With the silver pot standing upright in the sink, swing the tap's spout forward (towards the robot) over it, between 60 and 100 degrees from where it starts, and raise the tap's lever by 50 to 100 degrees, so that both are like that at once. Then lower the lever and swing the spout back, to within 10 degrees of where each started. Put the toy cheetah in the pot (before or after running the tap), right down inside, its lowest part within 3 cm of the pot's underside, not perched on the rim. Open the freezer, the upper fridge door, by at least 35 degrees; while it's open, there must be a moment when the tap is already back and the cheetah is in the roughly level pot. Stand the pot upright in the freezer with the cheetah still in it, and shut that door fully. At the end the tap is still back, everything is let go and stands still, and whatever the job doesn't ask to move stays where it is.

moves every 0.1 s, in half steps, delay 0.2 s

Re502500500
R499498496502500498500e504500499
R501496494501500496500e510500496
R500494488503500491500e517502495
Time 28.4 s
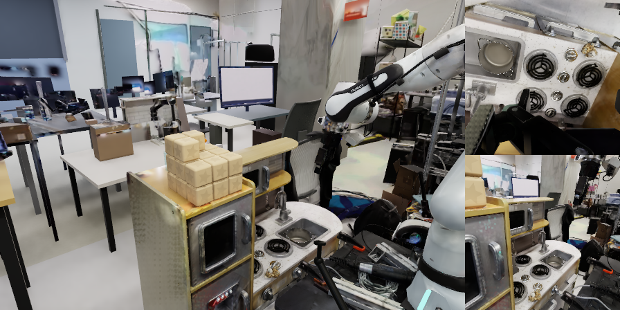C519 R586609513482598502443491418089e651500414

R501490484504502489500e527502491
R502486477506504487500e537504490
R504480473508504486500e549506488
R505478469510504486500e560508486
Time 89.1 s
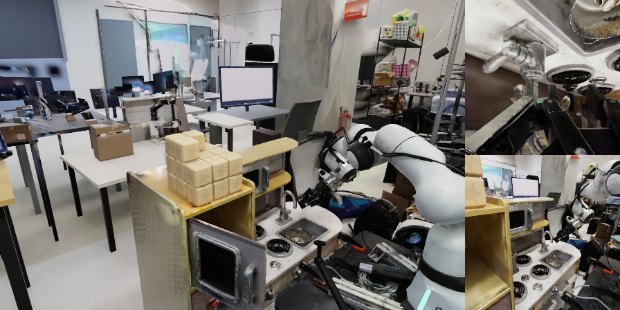C519 R588683583423564490510496401037e628574490

R479496481501486496500
R480500489501490496500
R475502494503490495500
R475502498501492496500
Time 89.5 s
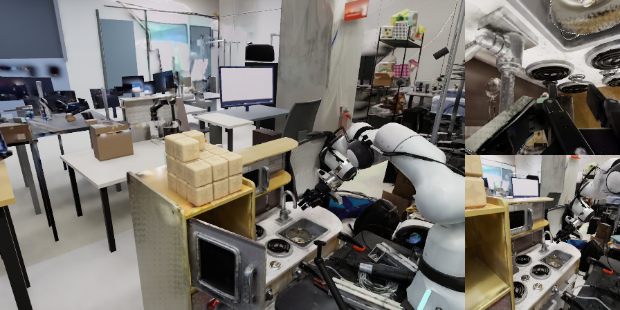C519 R586682577424563482520496402037e627573490

R480502499501492496500
R487500504501494496500
R487502506501494496500
R487502508501494496500
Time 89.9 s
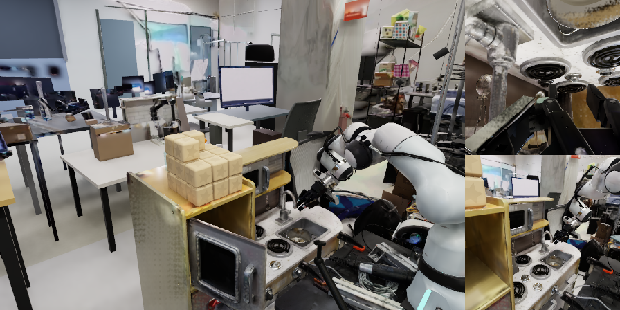C519 R582682575425563479523496403037e625573489

R485502507501494496500
R483504507501494496500
R483506507501494496500
R487508508
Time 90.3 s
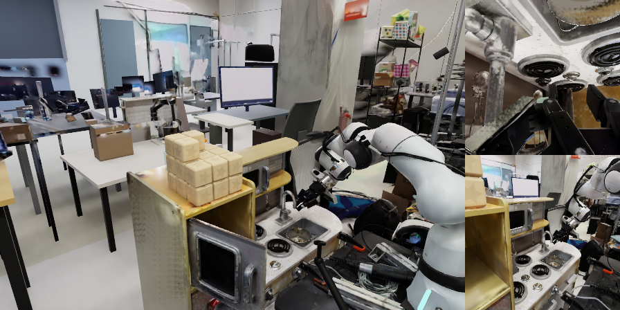C519 R580681574426563478526496403037e624573489

R493508509
R498510511
R500510512
R500510512
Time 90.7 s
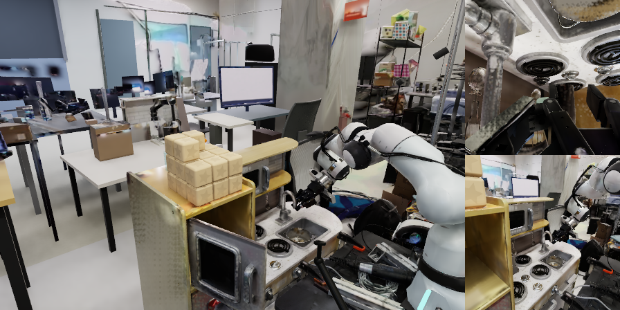C519 R578681574426563477527496404037e623573489

R500510512
R500510512
R502508510
R501504506
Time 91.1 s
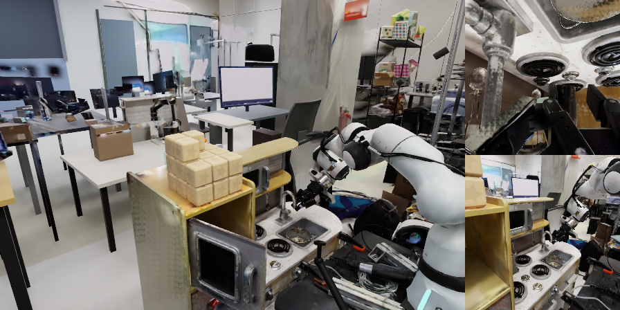C519 R578681574426564477527497404037e624574489

R501500504
hold
hold
hold
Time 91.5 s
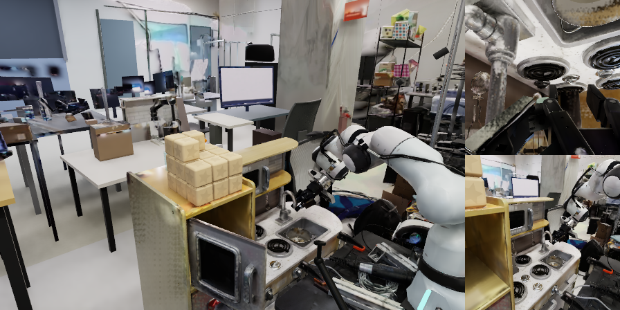C519 R578682575427565476528496404037e624576489

hold
hold
R498500498500502502463
R498500498500502502463
R498500498500502502466
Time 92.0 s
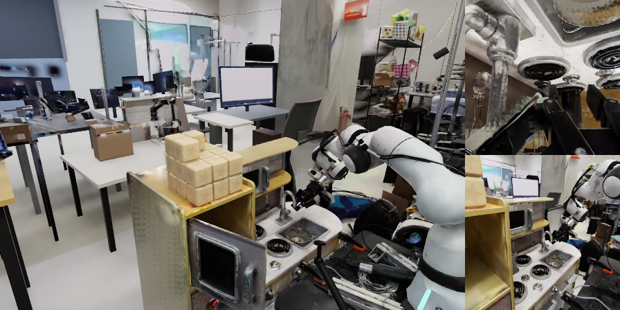C519 R578682576427565476528496404034e624576489

R498500498500502502477
R499500494498500500480
R499500494500500500480
R499500494500500500480
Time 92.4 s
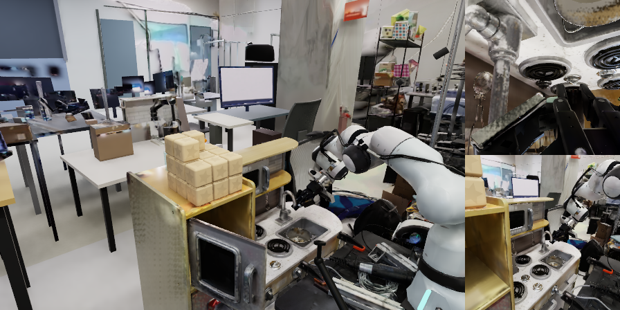C519 R578682576427565477527496404020e623576489

R499500496
R499500494
R499500494
R499500496
R490500491500514500490
R480502489500528500490
R471502487502540500490
R467502487504548497490
R464502490504552497490
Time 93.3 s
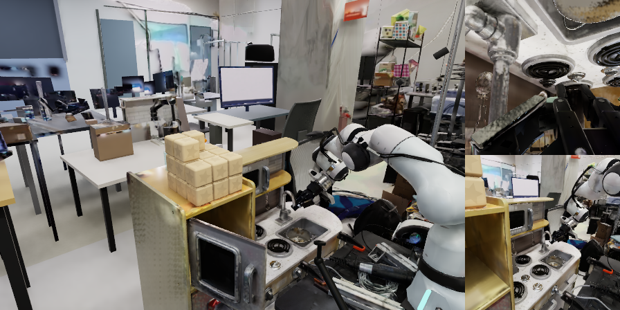C519 R576682575425564483518495402021e621571487

R462502490506554497490
R462502494506554497490
R463502496506552497490
R465502500506550497490
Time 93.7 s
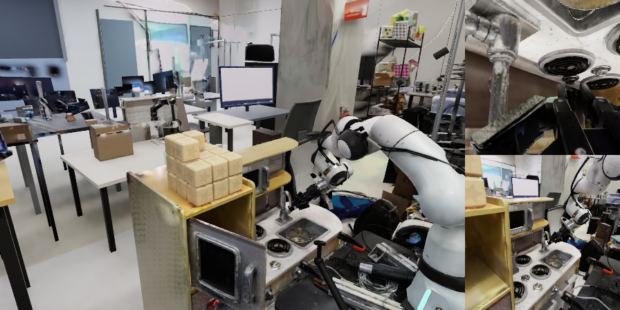C519 R572682574423564501496496400021e615562484

R466502502504548497490
R466502504504548497490
R466502506503548495490
R469502509503548495490
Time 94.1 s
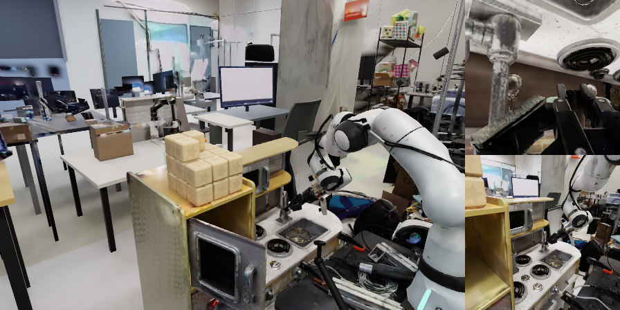C519 R566683574426564522469497405021e610555479

R469502509503548495490
R479500508504532497490
R483500507502528498490
R483500509502526498490
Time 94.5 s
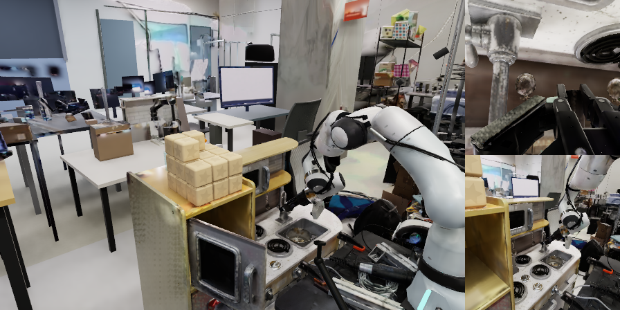C519 R561683576436564543444499417020e605553475

R481500509502530498490
R483500509500522498490
R482500511500520498490
R478500514500522500490
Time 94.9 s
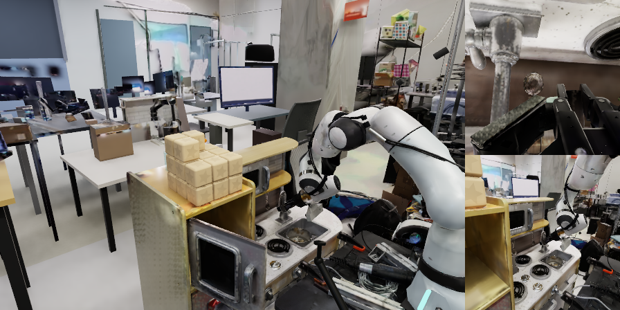C519 R560683576443564551433500426020e602553474

R474500517502526500490
R474500517502524500490
R478500514500516498490
R482500511500508498490
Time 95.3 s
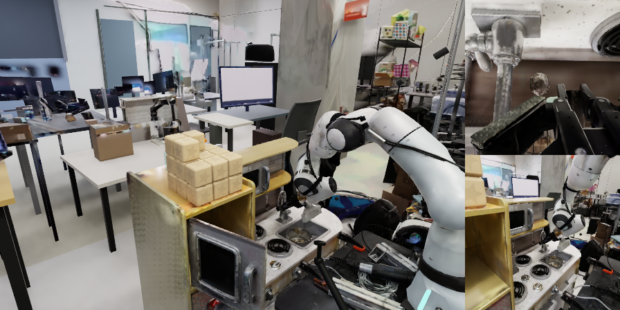C519 R559683577449564558425500434020e600553472

R484500511
R484500511
R484500511
R484500511
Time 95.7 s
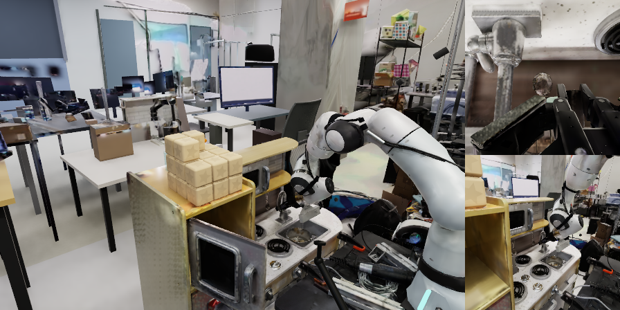C519 R559683577451564559423500436020e598554472

R484500511
R484500511
R484500511
R484500511
R484500511
R484500511
R484500511
R478500516500510500490
R475500519502520500490
R473500521502524500490
R477500518502518500490
R480500516500510498490e474524488
R482500515e481520493
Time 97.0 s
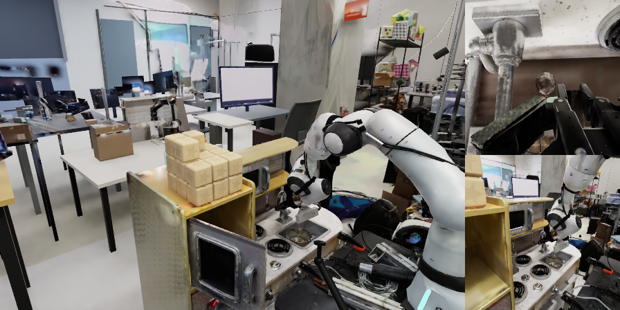C519 R557683578456564563418500443020e596555471

R482500513
R482500513
R482500513
R484500513
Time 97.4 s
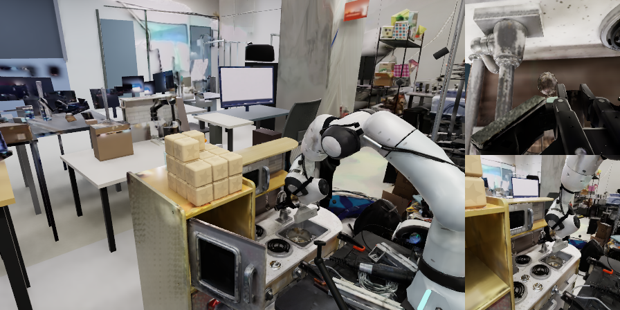C519 R557683578458564564417501444020e594556469

R484500513
R486500513
R488500510503496504490
R488500510505496503490
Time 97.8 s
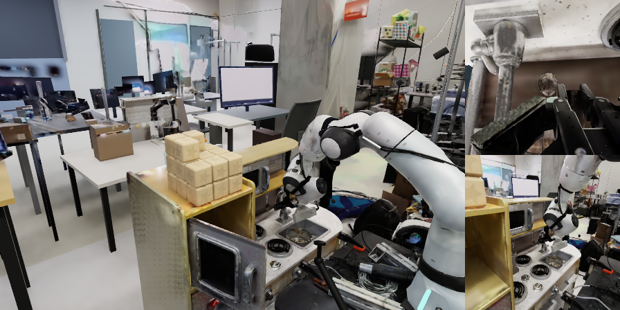C519 R557683579460566564416501446020e594557469

R490500510505496503490
R490500510505496503490
R489500508503496504490
R491500508
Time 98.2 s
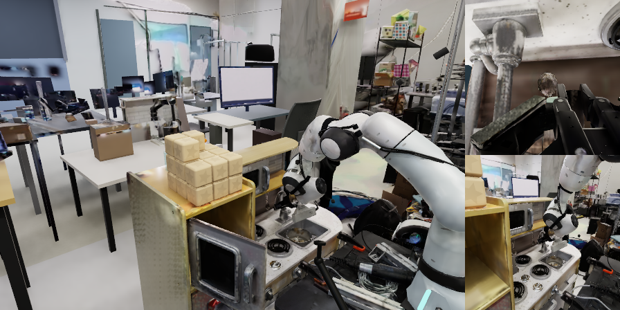C519 R556683579460565564416501446020e593557469

R491500508
R493500507
R493500507
R493500505
R495500505
R495500505
R497500505
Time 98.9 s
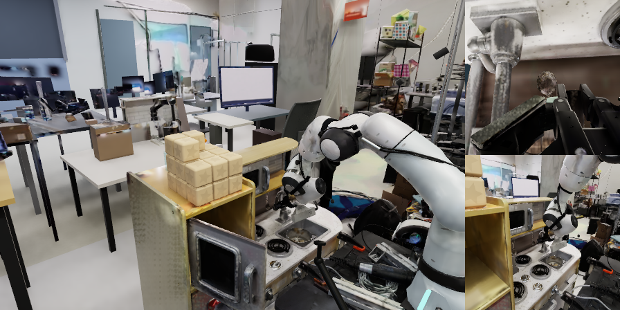C519 R556683579459565564416501445020e593558469

R496500503
R498500502
hold
hold
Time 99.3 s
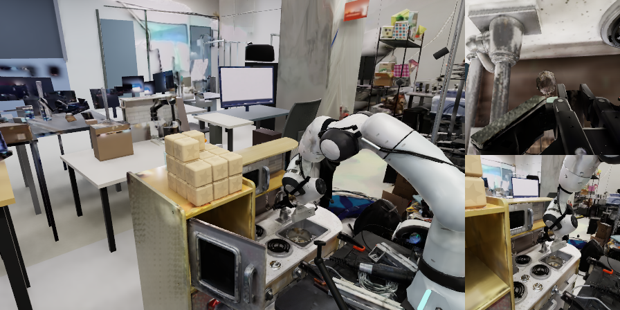C519 R555683580458564564416501445020e593558469

hold
hold
hold
hold
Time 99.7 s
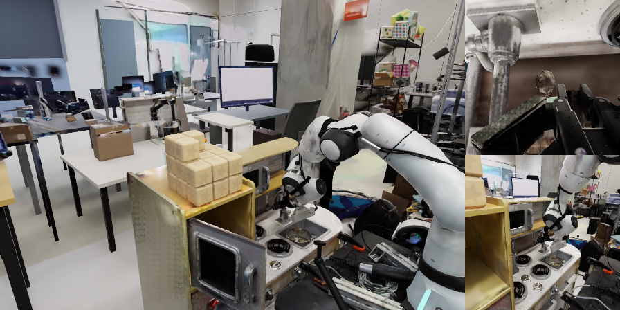C519 R555683580458564564417501445020e593558469

hold
hold
hold
hold
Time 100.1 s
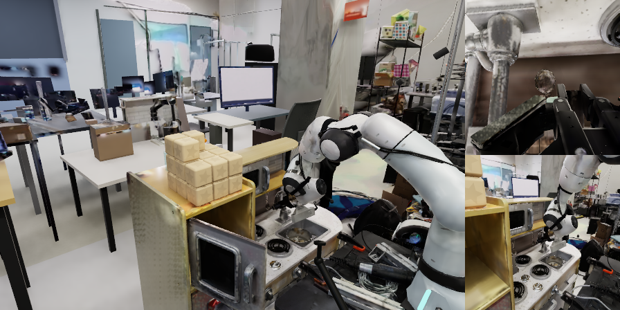C519 R555683580457564564417501444020e593558470

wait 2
R504498497500502498516
R504498497500502498516
R504498497500502498516
R508496501500502498508
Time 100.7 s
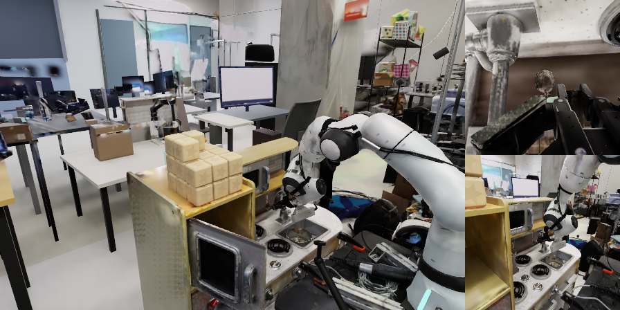C519 R555683580457564564417500444024e594558470

R531496480
R549496457
R583514453499488496500e504460487
R610524457499474496500e523462502
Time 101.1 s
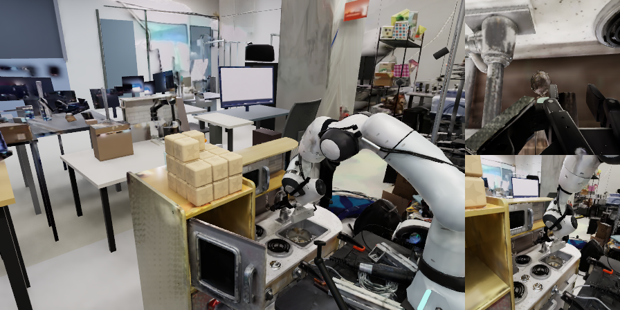C519 R555685578457564563417500444036e594558470

R632536475499458494500
R644546490495452495500
R644550502493450497500
R640556511493450497500
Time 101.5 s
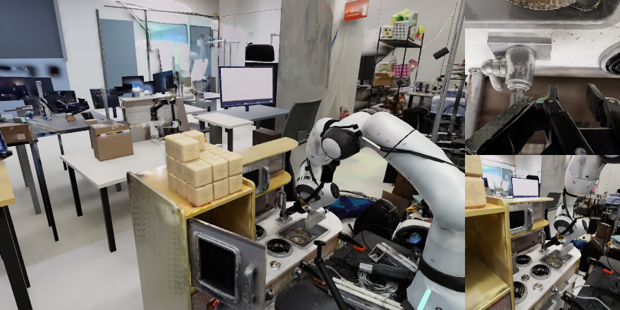C519 R570691575449567554429503429036e598558473

R617554510493456497500
R593552510493460497500
R559540512495470497500
R535530512495478497500
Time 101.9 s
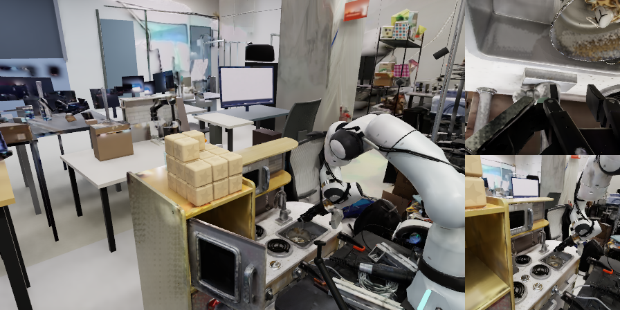C519 R591699576438568538448501414036e608562481

R514518510497488496500
R503510508498494498500
R499504506
R501500506
